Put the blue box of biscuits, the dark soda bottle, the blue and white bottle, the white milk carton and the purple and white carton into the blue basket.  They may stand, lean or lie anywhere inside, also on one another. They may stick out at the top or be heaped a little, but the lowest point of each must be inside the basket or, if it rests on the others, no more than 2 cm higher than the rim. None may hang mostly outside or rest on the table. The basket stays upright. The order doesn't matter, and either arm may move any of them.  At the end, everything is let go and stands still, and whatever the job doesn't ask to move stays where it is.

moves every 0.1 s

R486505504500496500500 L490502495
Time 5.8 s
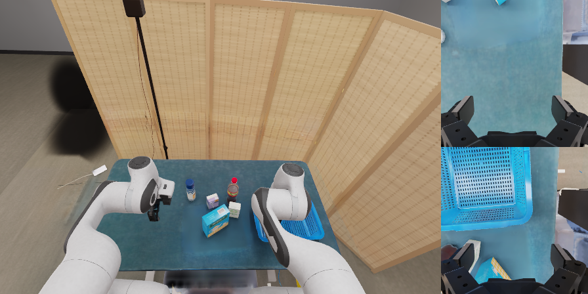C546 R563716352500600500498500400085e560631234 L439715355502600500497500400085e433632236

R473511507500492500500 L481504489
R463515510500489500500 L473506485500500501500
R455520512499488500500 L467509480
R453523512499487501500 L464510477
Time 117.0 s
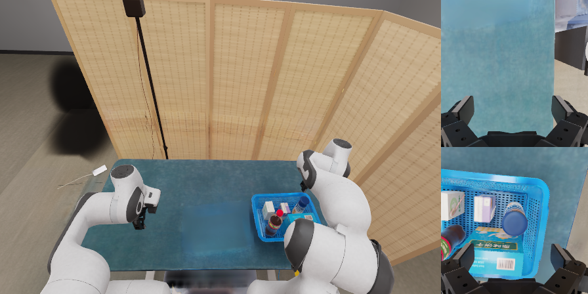C546 R622720388500600499599500515085e568625285 L426718347500600500497500400085e434636229

done
